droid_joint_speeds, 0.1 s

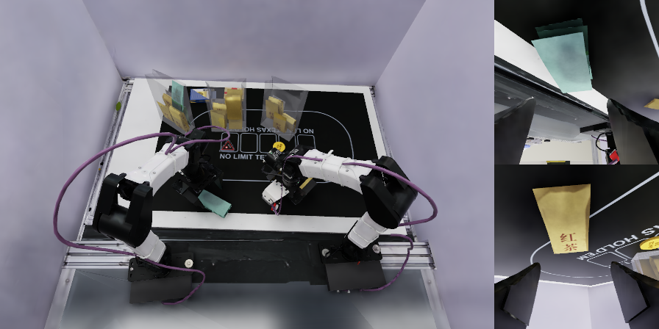R joints 44 96 60 -52 15 -86, 258 -166 67, 20 -17 -97, 77 64 4, 86. L joints -26 93 62 -61 9 -70, 207 144 82, -9 -12 -99, 72 -70 2, 86. Camera -147 67 933, 48 -6 -88, -8 -100 2

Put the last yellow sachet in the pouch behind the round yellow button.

[0.00, 0.00, 0.00, -0.01, 0.00, 0.02, 0.00, 0.00, 0.00, 0.00, 0.00, 0.00, 0.00, 0.00]
